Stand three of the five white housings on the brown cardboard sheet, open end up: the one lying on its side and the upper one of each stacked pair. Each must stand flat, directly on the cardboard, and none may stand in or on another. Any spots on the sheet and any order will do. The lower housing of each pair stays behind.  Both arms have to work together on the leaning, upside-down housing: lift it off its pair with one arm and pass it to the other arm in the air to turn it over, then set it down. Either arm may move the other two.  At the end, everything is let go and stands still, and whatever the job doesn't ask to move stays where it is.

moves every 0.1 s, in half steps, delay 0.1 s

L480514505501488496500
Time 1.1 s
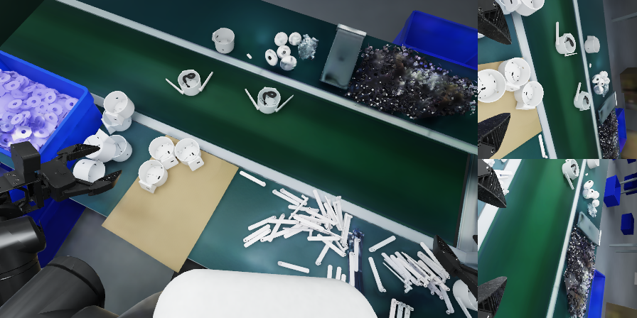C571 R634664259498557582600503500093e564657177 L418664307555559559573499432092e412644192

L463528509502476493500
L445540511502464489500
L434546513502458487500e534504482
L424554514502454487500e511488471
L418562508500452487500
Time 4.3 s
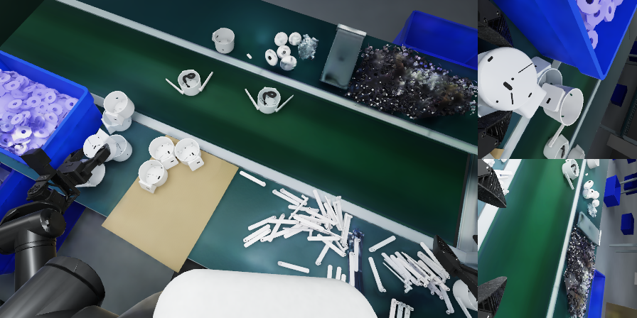C571 R634664259498557582600503500093e563657177 L380703333510549586597474504082e405645201

L500500500500500500487
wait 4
R473502508502498506495 L508494497
R445502518506496511500 L516488492
R414506526509494514486 L526474489
R398506530510494517488e451502469 L531462485
R389506533509494520482e461494438 L541446483501498496490e491476463
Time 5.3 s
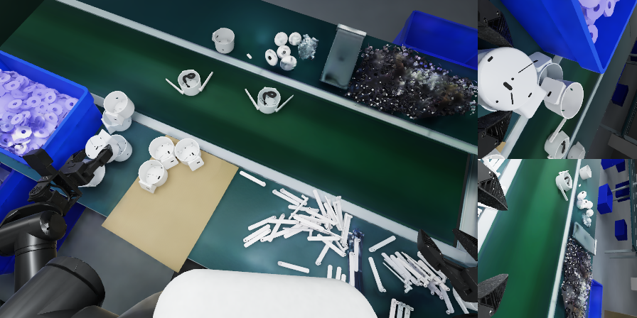C571 R622664263492552585599511503084e557657177 L384700331510550586596474504082e406644198

R385512528507492519487 L548440481500498489490e490474459
R381510530509490518482 L563448475497500480490
R379512530509492520487e472478427 L571452473497496469490
R380512528509492520481e475476430 L579460472497492456490
R380514526509490520486 L585468470496490448490e523496470
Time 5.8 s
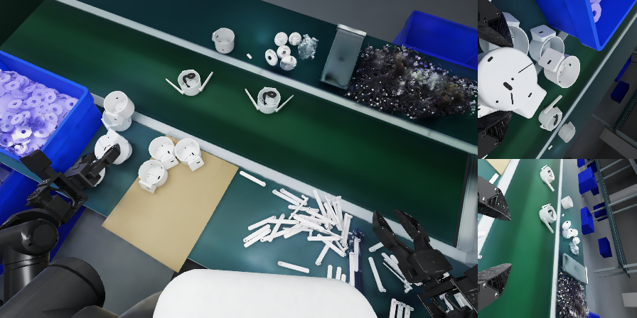C571 R593665272479540589596527510059e548654162 L400688325518549585589454507082e408641190

R380512528506490521481 L586468474498490446490e518490468
R379512530502490525487 L588478467494492447490
R380508532496488525490 L592478467494492447490
R380508532490486527500e505508515 L593474469496492446490
R381500536485484529500e515518541 L594472471495490444490e502468457
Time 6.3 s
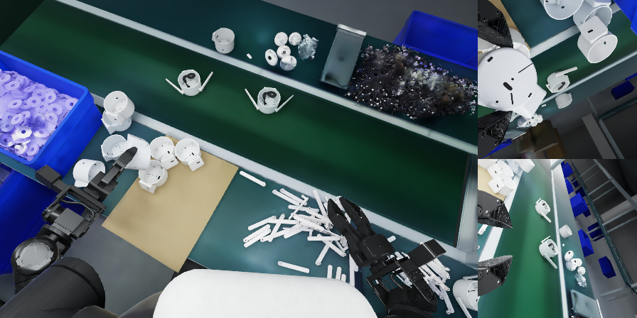C571 R562669280464533587587547518038e544652156 L424680317534539586555418516082e416640182

R382504533478482529500 L594480466493492445490e488456453
R384496539480482526500 L601486462493494445490
R385496541480484528500 L600480464493494445490
R388498538480482528500 L600478464492494443490e496468472
R389506535478482529500 L598476465494492443490e494472477
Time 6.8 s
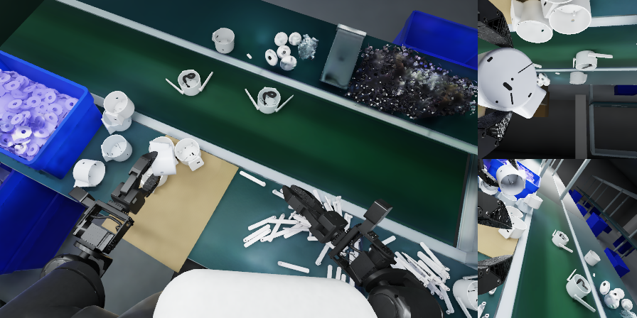C571 R531670288442537573568572518037e547657171 L448674310542523588505403523082e418633173

R390506537478482529500 L592482467495494451490
R385508535477482530500 L581482471495496455490
R386506537477482530500 L553484483495496468490e492492496
R382506533477482530500e520498567 L536492487497498480490e479490501
R397506528479484524500e519496559 L521494493501500491490
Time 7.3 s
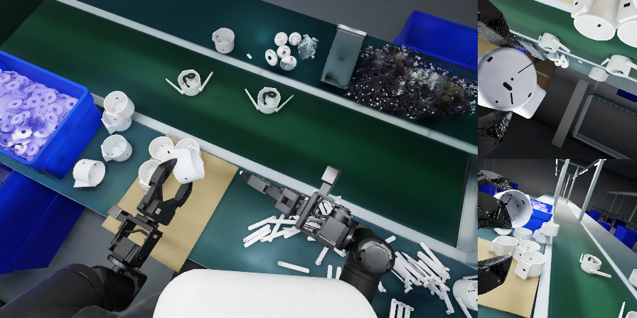C571 R502671298423531556543590509037e552658189 L466669304544510589468409526082e417629170

R411512519481484519500 L508498497
R440508515486490514500 Le460490512
R457502511491494510500e518494527 Le447488519
R480500505497496503500e519496512 L508498497
R492504496 L502498499
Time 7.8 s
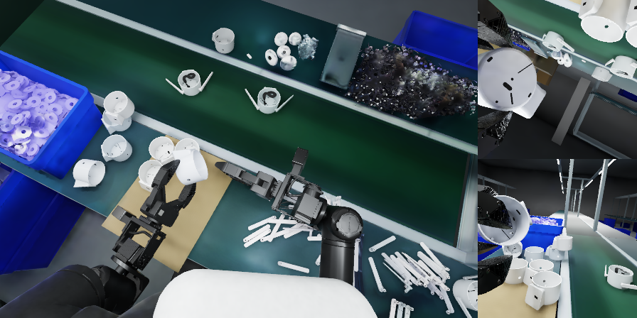C571 R486672302414526545529596501037e554657199 L468669303544509589465410526082e411628172

hold
hold
hold
hold
hold
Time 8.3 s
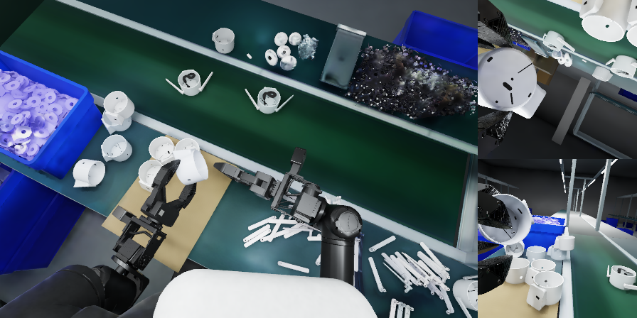C571 R485672302414526544529596501037e555657200 L468669303544508589465410526082e410627172

hold
hold
hold
R486506503
R473512503497502499500
R458510502
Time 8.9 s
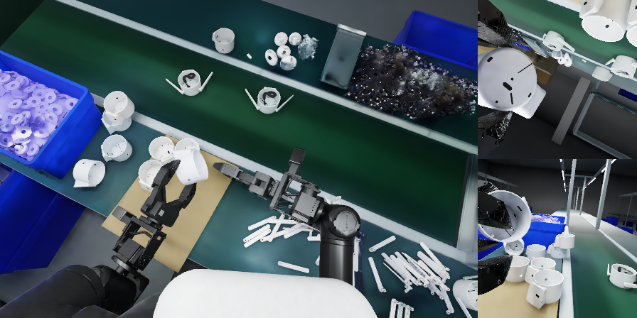C571 R484673302414527544530595500037e555657200 L468669303544508589465410526082e410627172

R454510502496502501500e510500499
R460508500e522498501
R466516495
R476508498
R484500502
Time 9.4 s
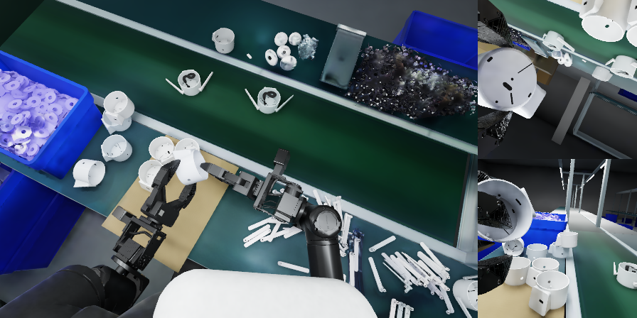C571 R475676303415528544530595498037e555657200 L468669303544508589465410526082e410627172

R491498503500500500464e524496506
R496498501500500500464e525496506
R499502496502498499474
R499500498500500500493
R500502500500500500494
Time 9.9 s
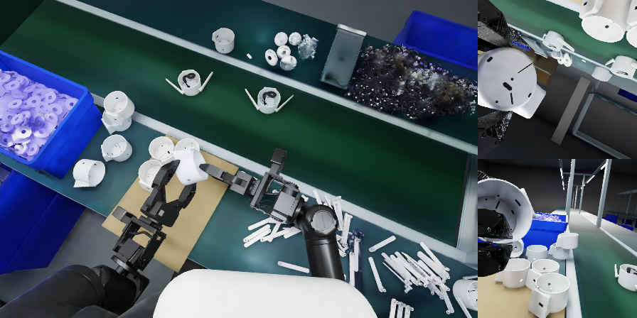C571 R473676303415527545530595499007e557657200 L468669303544509589465410526082e410627172

R500500500500500500494
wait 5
L500500500500500500514
L500500500500500500511
L500500500500500500509
L498502501498500501505
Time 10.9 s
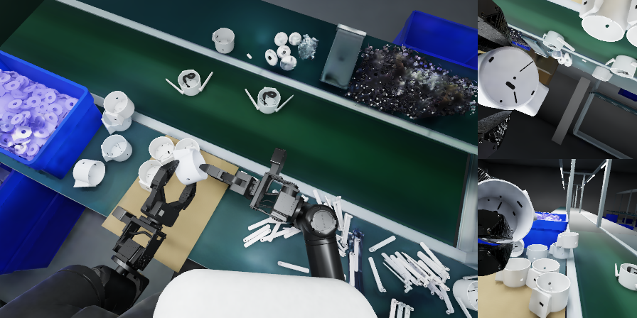C571 R473676303415528544530595498006e557657200 L468669303544508589465410526090e410627172

hold
hold
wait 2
L485500482
L472498463
R499504498505496496496e534494511 L455498452e440436494
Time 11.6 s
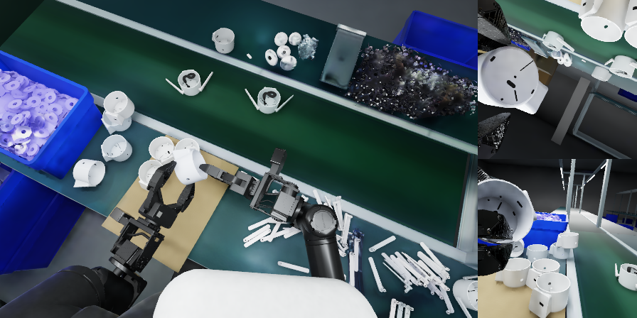C571 R473676303415528544530595498006e558656201 L466668301544509589465410526092e408624171

R497508499507494491496e547490517 L442498451e427424503
R495516493516486479496 L432502463
R490518491522480473496 L421504480499504504500
R493524492527476467496 L416510513500508517500e438460535
R492524490532472463496e545472550 L420514537499512526500e437472550
